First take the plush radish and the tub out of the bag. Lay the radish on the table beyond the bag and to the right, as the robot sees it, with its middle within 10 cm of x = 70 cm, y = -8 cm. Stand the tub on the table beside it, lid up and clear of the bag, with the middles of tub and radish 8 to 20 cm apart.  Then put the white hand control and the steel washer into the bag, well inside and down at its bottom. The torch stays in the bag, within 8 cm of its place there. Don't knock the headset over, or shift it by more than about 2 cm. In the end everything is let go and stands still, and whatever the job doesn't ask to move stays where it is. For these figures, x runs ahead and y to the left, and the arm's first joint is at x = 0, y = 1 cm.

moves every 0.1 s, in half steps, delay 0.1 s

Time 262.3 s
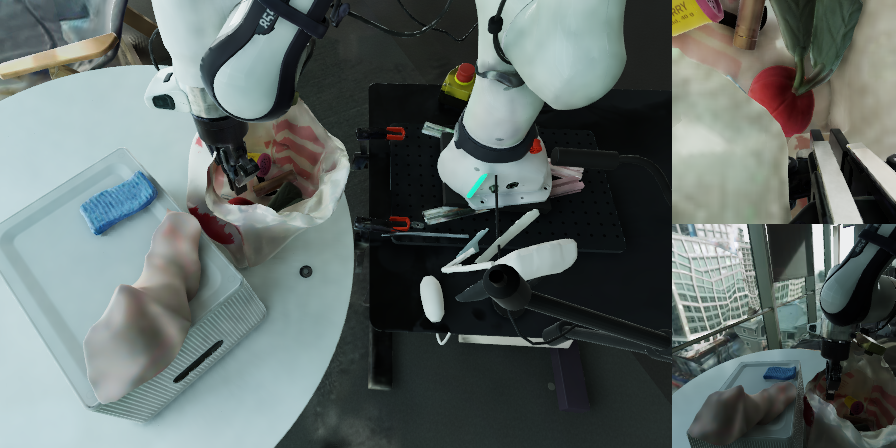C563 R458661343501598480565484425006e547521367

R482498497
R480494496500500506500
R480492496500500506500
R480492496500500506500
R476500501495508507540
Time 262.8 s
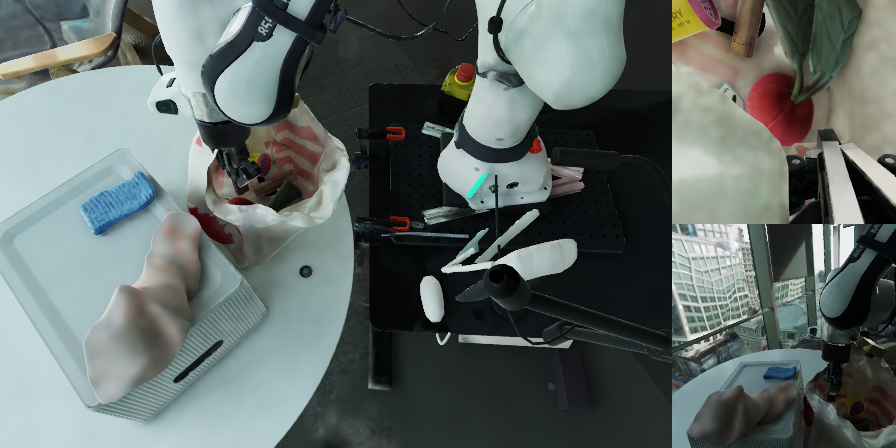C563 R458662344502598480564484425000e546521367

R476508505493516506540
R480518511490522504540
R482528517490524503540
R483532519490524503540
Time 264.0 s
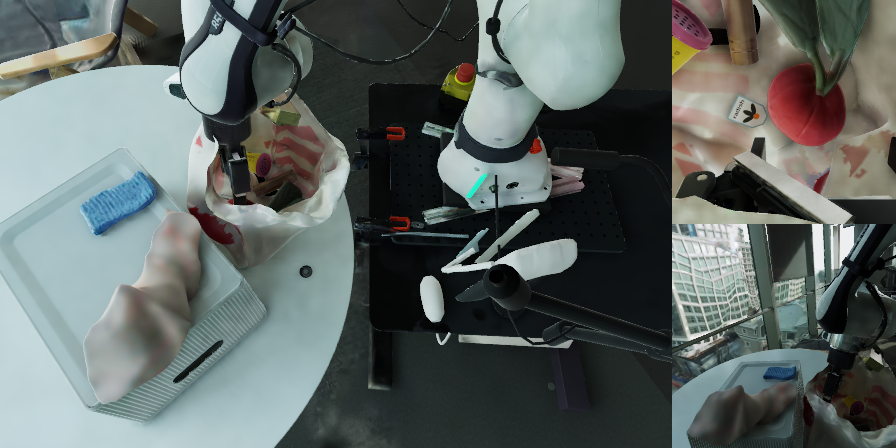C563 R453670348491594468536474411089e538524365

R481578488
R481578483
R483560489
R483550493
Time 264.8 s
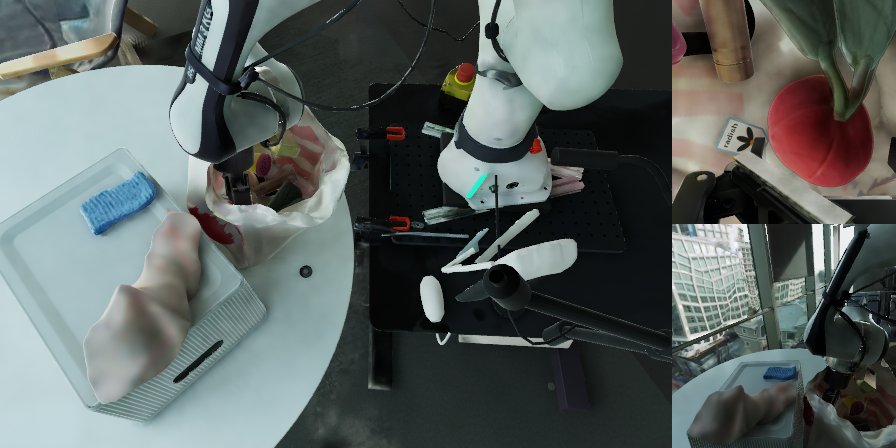C563 R451685344491594468535473410089e525531361

R488530497
R488528497
R487526499
R489524500
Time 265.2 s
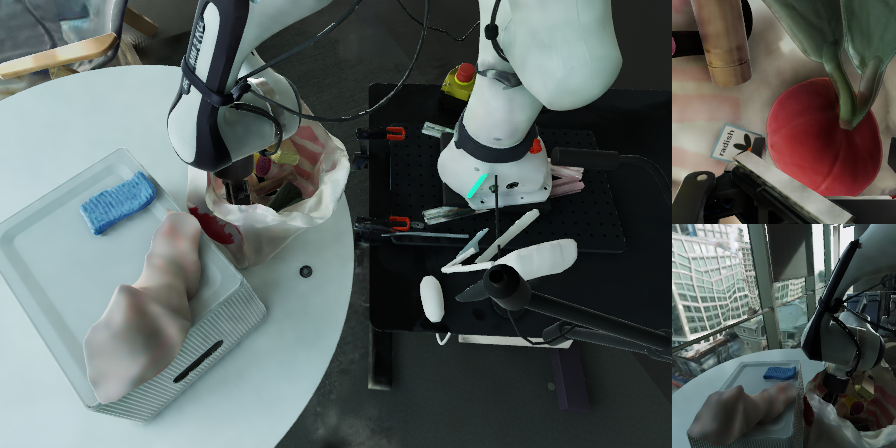C563 R451688343491594468535473410089e522534360

R490518503
R492512503
R492508503
R492506503
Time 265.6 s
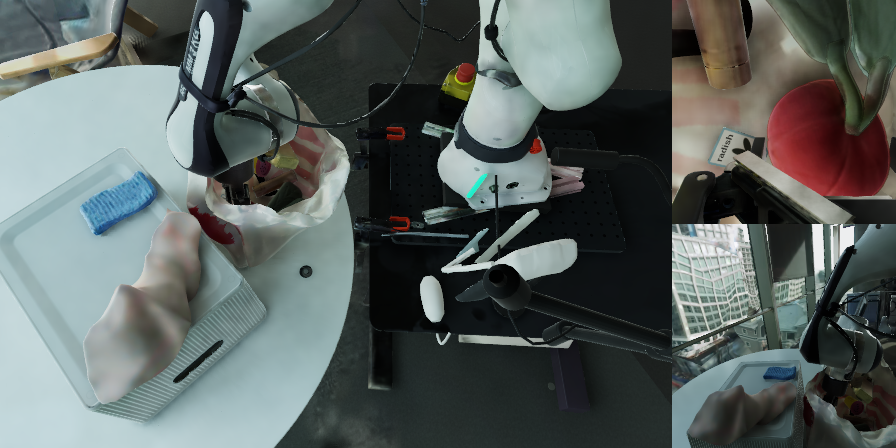C563 R451690342491594468535473410089e520535359

R494506504
R494506504
R496506505
R497504503
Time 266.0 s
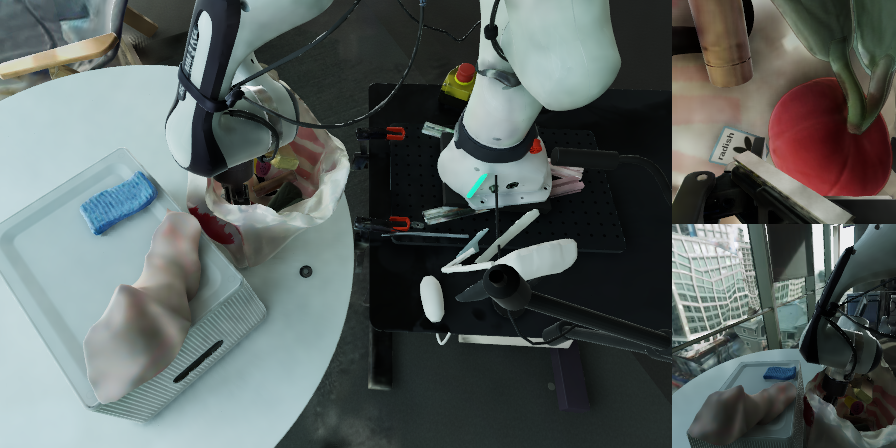C563 R450690342490594468535474410089e519535360

R497502501
hold
hold
hold
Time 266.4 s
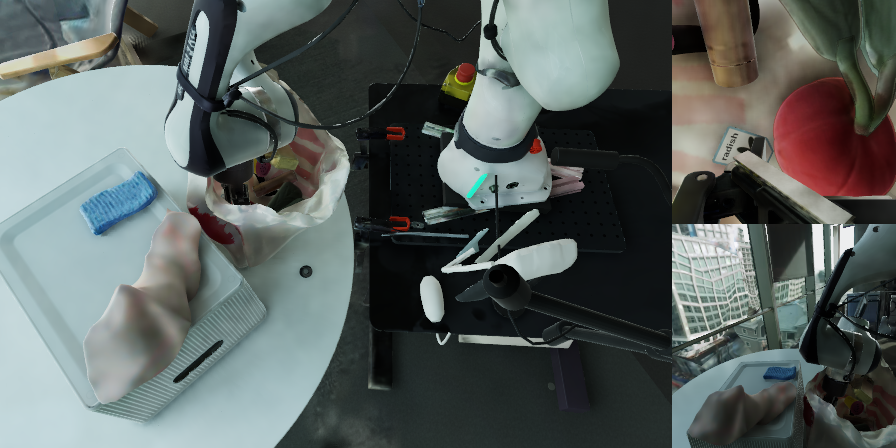C563 R450691343489594468535474410089e519536360

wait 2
R500498500500500500460
R502500501500500500460
R502500501500500500460
R502500501500500500460
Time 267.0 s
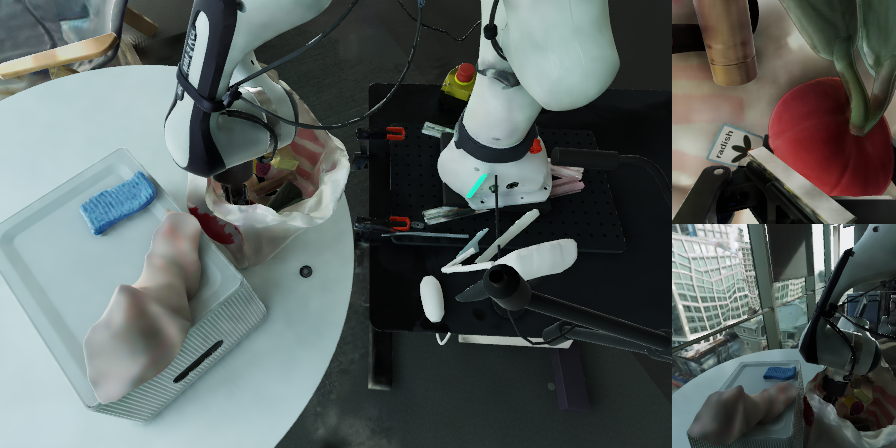C563 R450691343489594468535474410072e519536360

R502500501500500500460
R502500501500500500460
R502500501500500500460
hold
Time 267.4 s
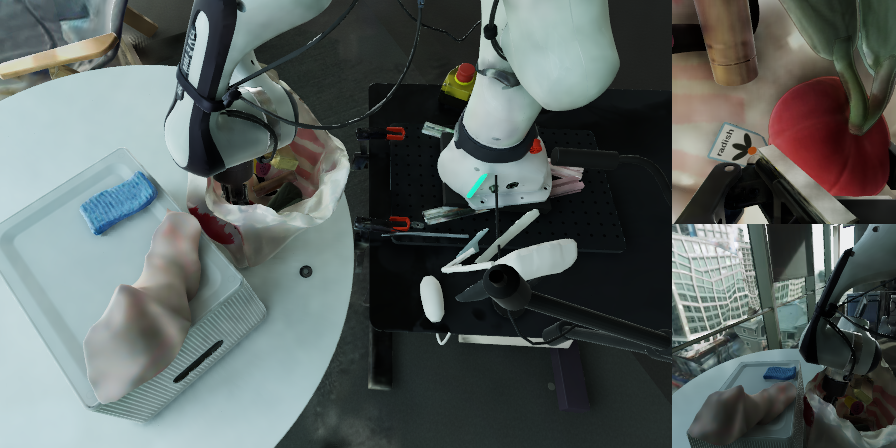C563 R450691343489594468535474410067e519535360

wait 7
R504488502
R504478502
R506466502
R507456503
R509458504
R511464500
R512474496
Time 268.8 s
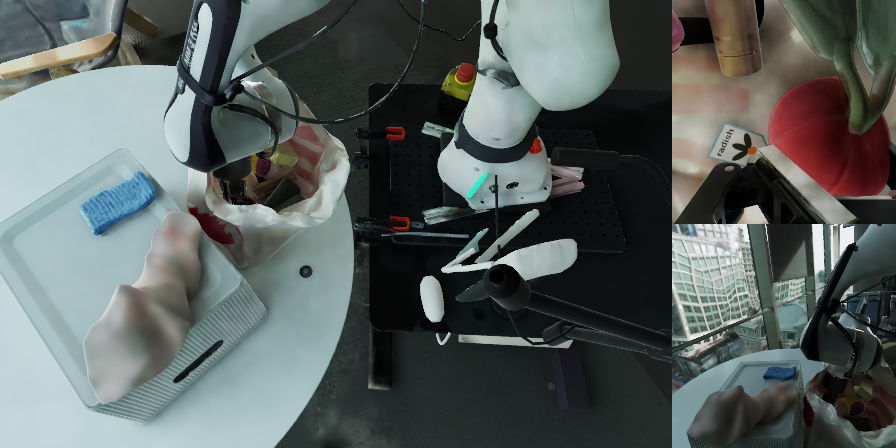C563 R449688344488594469536475410067e521534361

R513480495
R512484496
R510484496
R509488495
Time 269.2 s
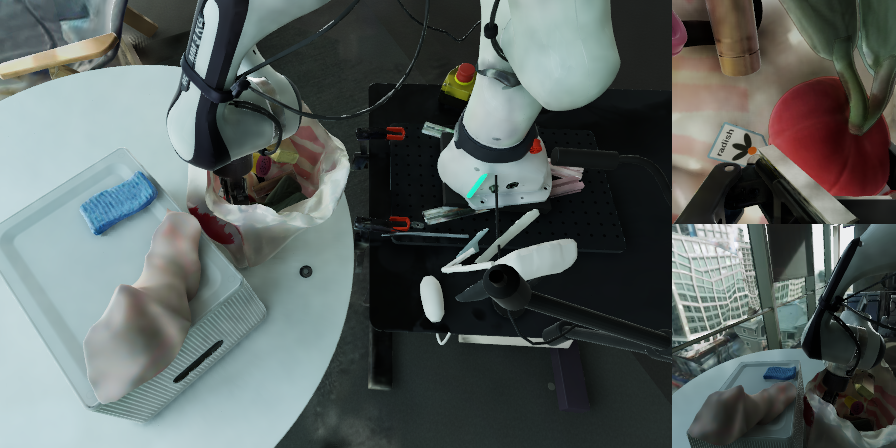C563 R450687344488594469535475410067e522533361

R504492495
R501496498
hold
hold
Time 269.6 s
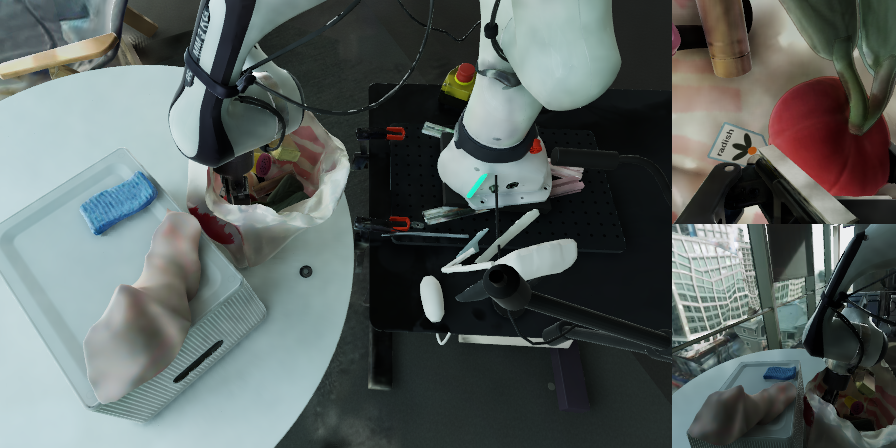C563 R451685343489594468535474410067e524532361

R497504501
R498504499
R498504499
R498504499
R498504499
R498504499
R498504499
R498504499
R498504499
R498504499
R498504499
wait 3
R496500500
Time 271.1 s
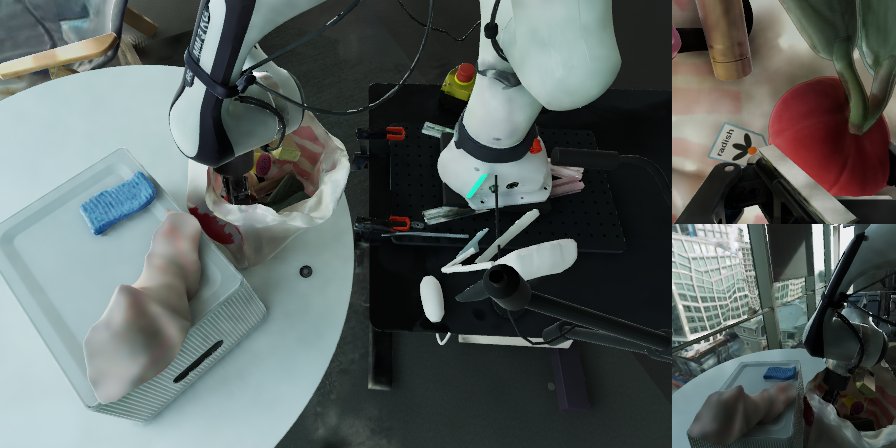C563 R451685343489594468535474410067e524532361

R496500500
R496500500
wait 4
R505468504
R509434504
R517388507
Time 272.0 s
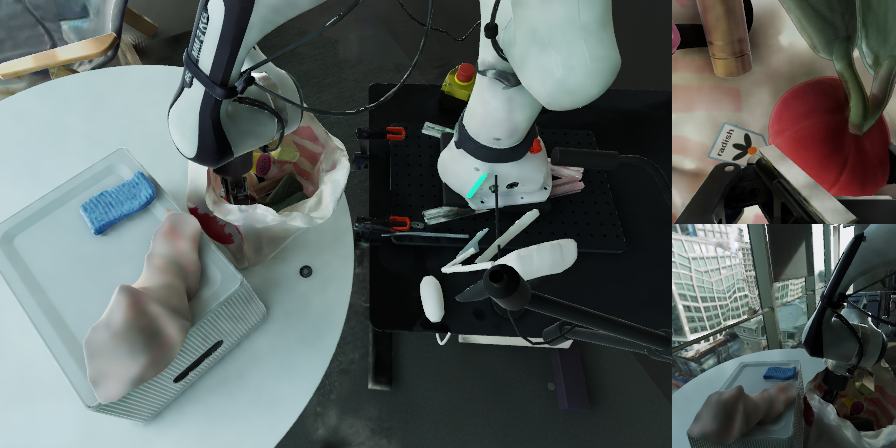C563 R450685343489594469535474410067e525531361

R529346508
R543320505
R549356503
R558356502496504498490
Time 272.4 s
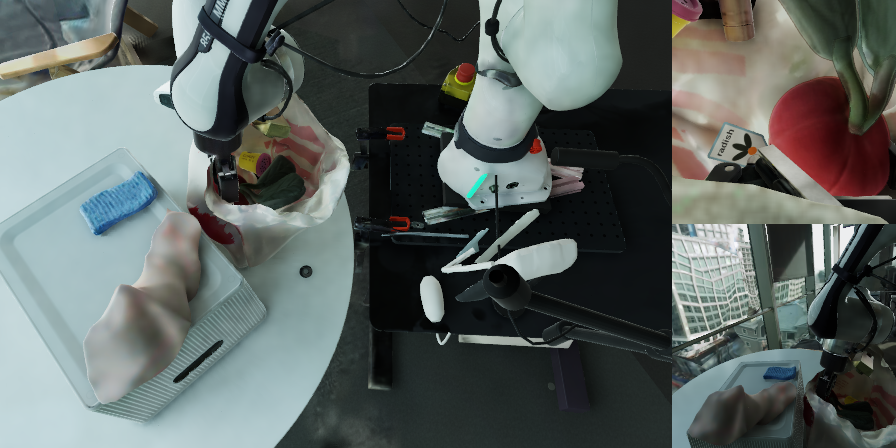C563 R448668344489595470537476410067e537525364

R560358505
R559346509
R544332518
R535328531
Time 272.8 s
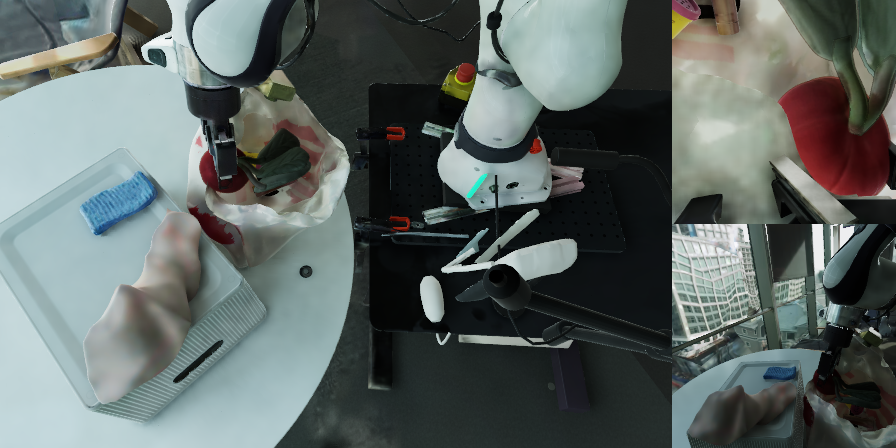C563 R452648344489594469537475410067e555520370

R501346555499508497490
R469366571499514497490
R445416577500516496490
R433458574500516494490
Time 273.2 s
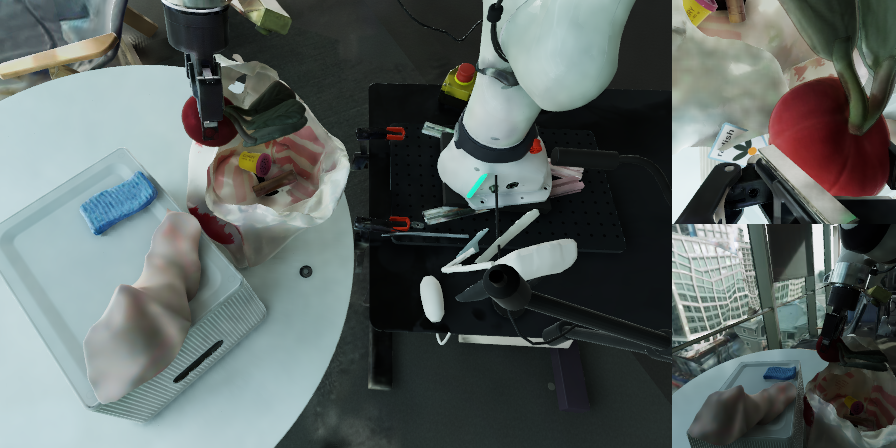C563 R450625351486594468534474410067e569519373

R428490566501516492490
R442508547501512492490
R438518546501510492490
R434520546501510492490
